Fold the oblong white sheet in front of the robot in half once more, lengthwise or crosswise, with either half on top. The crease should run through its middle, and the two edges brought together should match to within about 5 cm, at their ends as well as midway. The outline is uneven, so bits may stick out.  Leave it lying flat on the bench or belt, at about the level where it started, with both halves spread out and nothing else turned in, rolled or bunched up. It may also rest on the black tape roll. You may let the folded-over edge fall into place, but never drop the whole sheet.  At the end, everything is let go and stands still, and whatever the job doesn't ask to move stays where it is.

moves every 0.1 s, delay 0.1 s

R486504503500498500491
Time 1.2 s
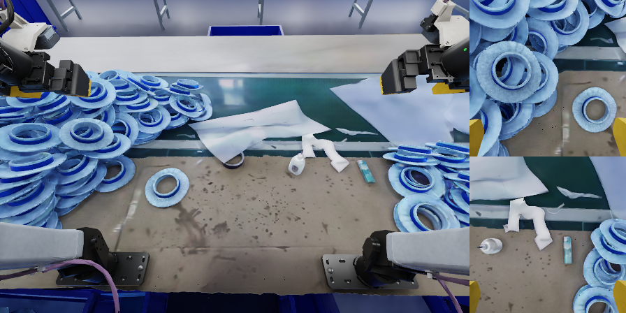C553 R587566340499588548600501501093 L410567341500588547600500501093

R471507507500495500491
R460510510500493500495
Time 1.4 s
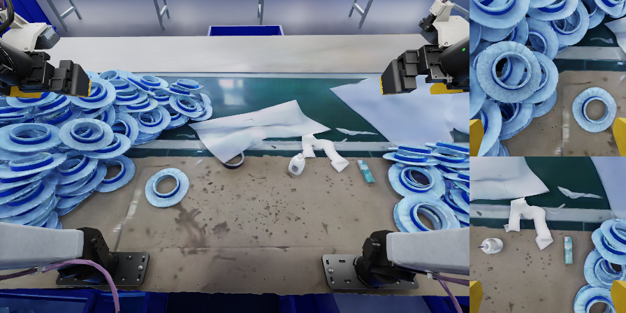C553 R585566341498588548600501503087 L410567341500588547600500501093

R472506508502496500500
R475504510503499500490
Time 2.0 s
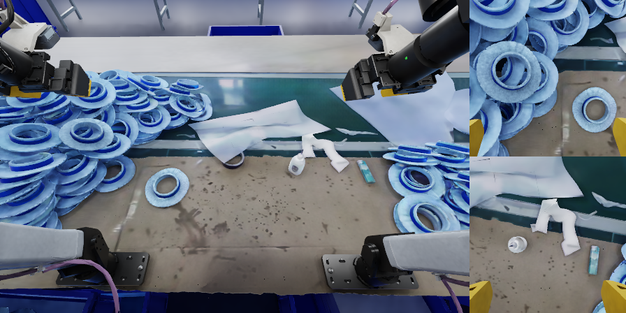C553 R567570343491588546599501517075 L410567341500588547600500501093

R471509515502499500491
R461511516502496499494
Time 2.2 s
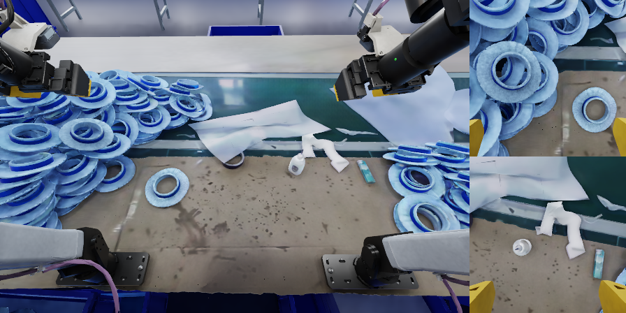C553 R563571344490588546598501518069 L410567341500588547600500501093

R471509513
R473509514502499500490
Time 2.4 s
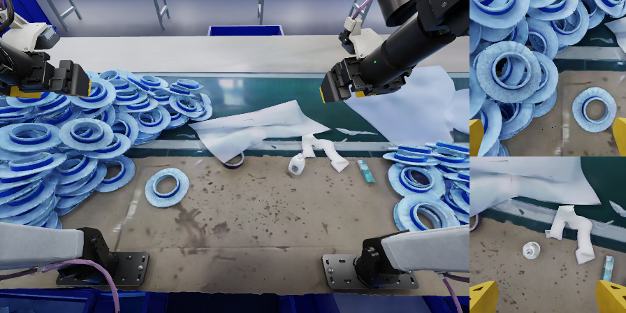C553 R556573346488588545597501523067 L410567341500588547600500501093

R471509514502498500490
R461511515502496500495
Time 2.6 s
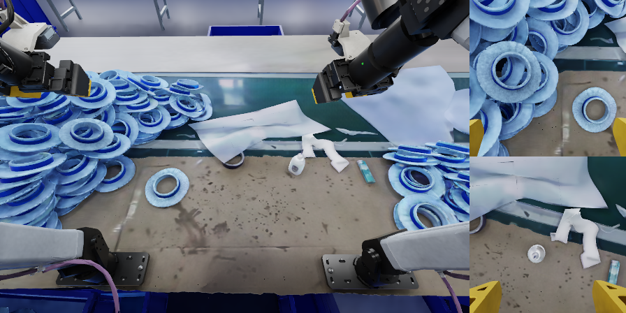C553 R552574347487588545597501524060 L410567341500588547600500501093

R471509513502497500500
R471508514503497500490
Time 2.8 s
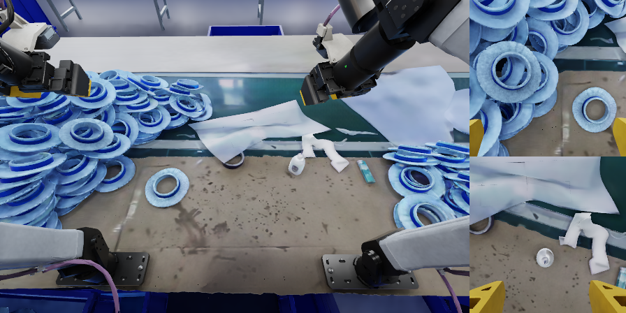C553 R546577348486589544596501529057 L410567341500588547600500501093

R469507515503497500490
R460510516503495500494
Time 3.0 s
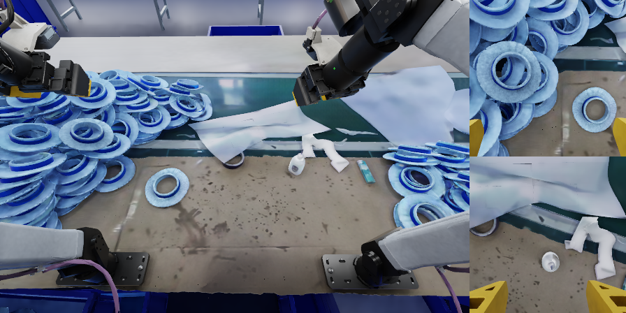C553 R542578350485589544595501531050 L410567341500588547600500501093

R469507514503497500500
R469503515504497501493
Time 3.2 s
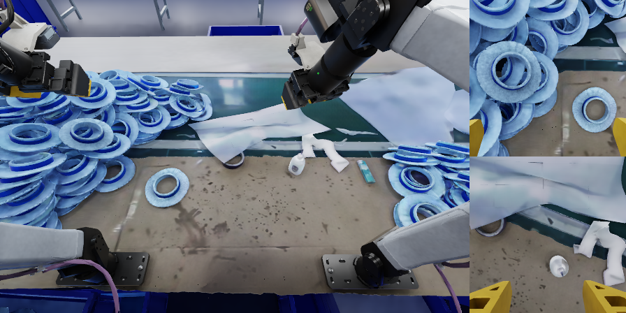C553 R536581350484589542594501535047 L410567341500588547600500501093

R467500516505497502493
R458503518505495502500
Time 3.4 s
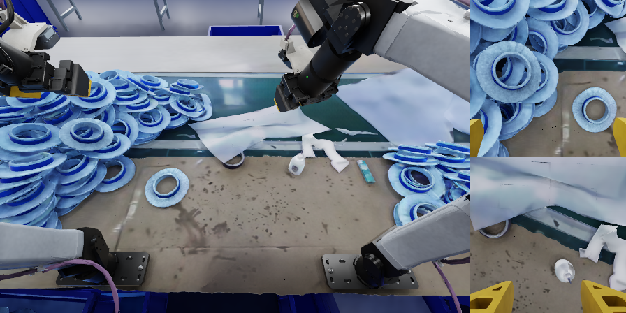C553 R532583351483590541593501537043 L410567341500588547600500501093

R467501516505497502500
R467502516505497502500
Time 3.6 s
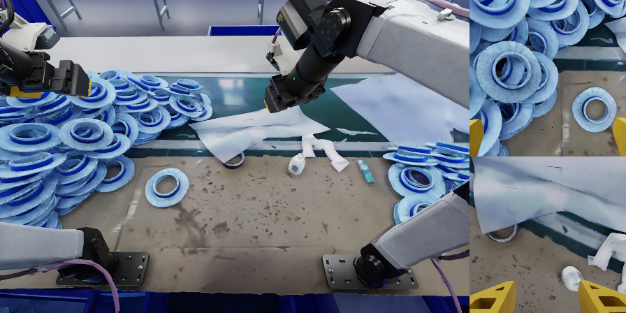C553 R526586353481590540591501541041 L410567341500588547600500501093

R465501517505498502500
R457503518506497502500
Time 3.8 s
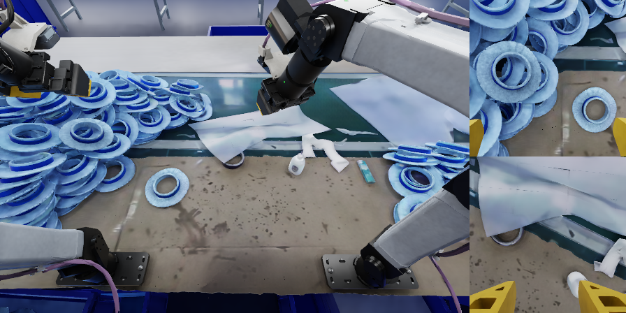C553 R522587354480590540590501543041 L410567341500588547600500501093

R466502515505498502500
R467504515504498502500
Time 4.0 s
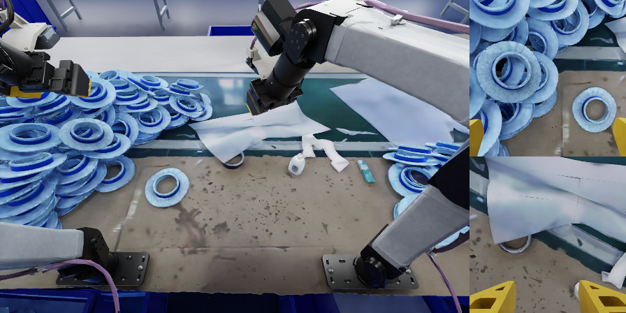C553 R515589355479589539589501546041 L410567341500588547600500501093

R465503516505497502500
R457506519505496502500
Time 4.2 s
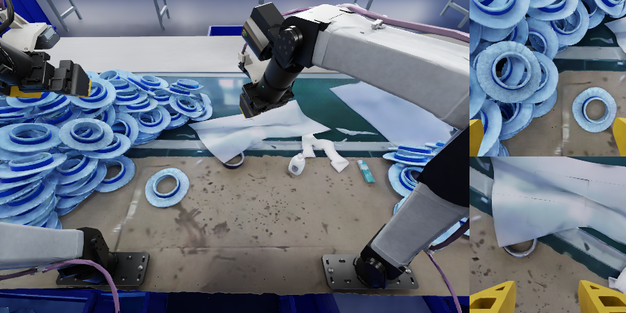C553 R511591357479590539588501547041 L410567341500588547600500501093

R466506514504497502500
R466507514504497502500
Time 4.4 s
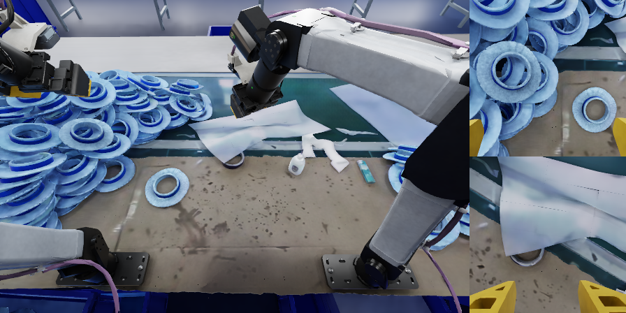C553 R505594358477589539587501550041 L410567341500588547600500501093

R465507514504497502500
R458507516505496503500
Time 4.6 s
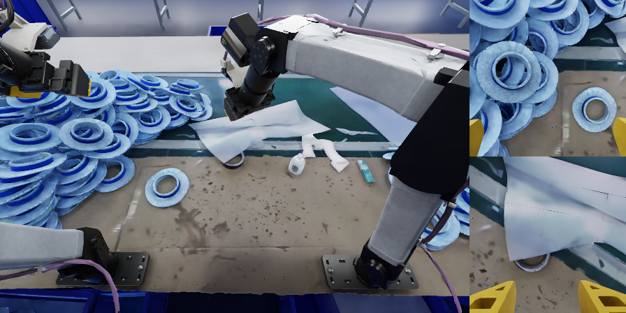C553 R502596359477590538586500552041 L410567341500588547600500501093

R464507513504496502500
R470506511503497502500
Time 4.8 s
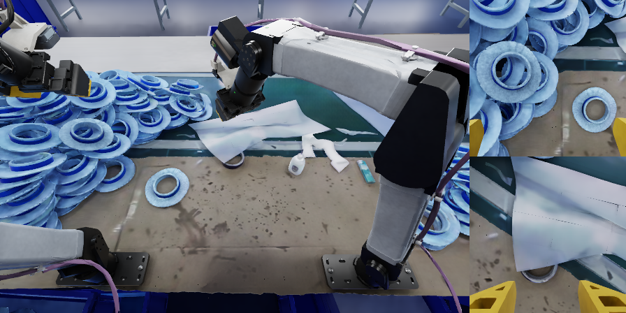C553 R496598361475589538584501554041 L410567341500588547600500501093

R474503511504497502500
R475501511504497502500
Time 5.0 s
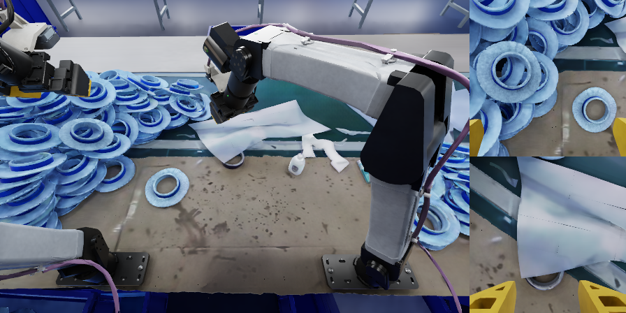C553 R492600362475589537583501555041 L410567341500588547600500501093

R476502509503497502500
R478502508503497501500
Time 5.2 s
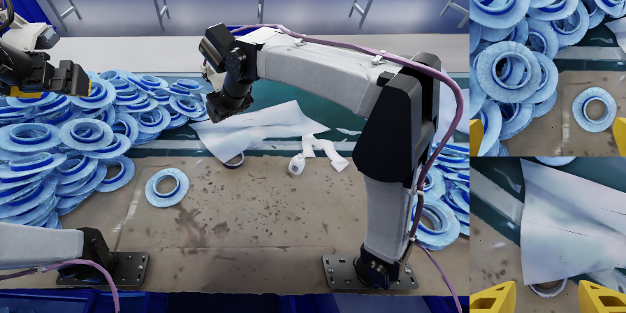C553 R490601363474589538583501556041 L410567341500588547600500501093

R481502506503498501500
R483501505503498501500
